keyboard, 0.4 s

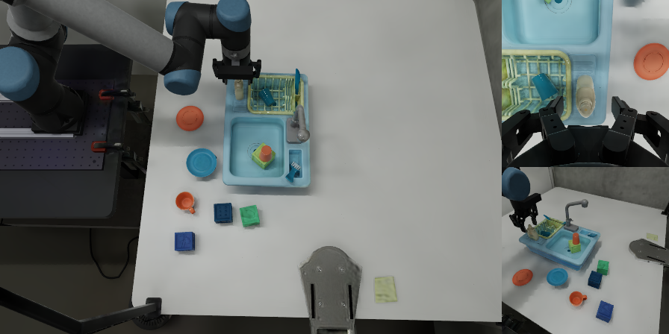R -41 908 550, -1 100 0, -100 -1 2, 62. Camera 1095, 0 96 29, 100 0 0

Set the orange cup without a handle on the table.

> a9 r50 s44 e15
